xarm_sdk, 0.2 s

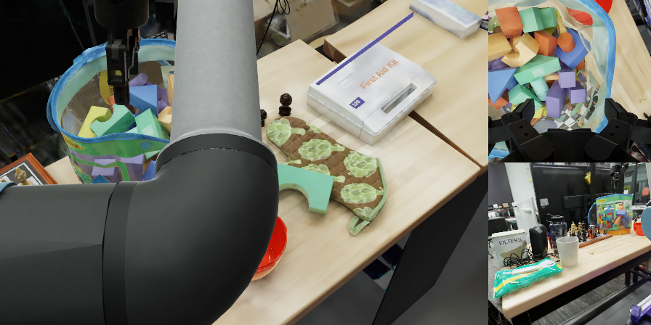R 597 -255 342, -10 17 -98, -77 61 19, 85. Camera -5 -1 892, 50 -41 -76, -63 -78 0
arm.set_servo_cartesian([597.5, -254.9, 341.7, 169.2, 4.3, -129.0])
arm.set_gripper_position(850)

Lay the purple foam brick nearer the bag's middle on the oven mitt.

arm.set_servo_cartesian([599.7, -254.1, 314.4, 167.5, 5.1, -128.6])
